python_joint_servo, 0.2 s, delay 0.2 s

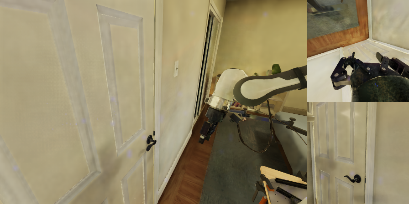R joints 6 -16 -4 -134 23 128 3, 505 80 317, 18 33 -93, 21 91 36, 81. Camera 475 636 738, 44 -81 -40, -88 -48 0
arm.servo_j([0.098, -0.281, -0.064, -2.343, 0.400, 2.240, 0.060])
arm.gripper.move(0.081)

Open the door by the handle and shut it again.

arm.servo_j([0.050, 0.133, -0.125, -1.976, 0.598, 2.272, 0.246])
arm.gripper.move(0.079)
